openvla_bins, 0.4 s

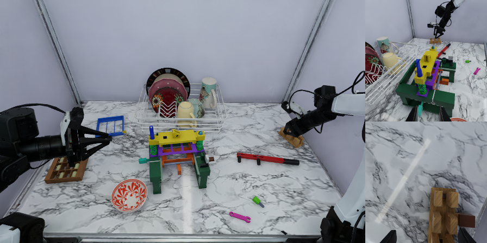R 467 31 856, -18 33 93, 86 -40 31, 64. L -218 49 547, 88 -12 46, 42 64 -64, 24. Camera 652, 2 -77 -64

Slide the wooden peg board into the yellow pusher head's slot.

137 128 132 127 135 130 177 128 128 128 128 128 128 65
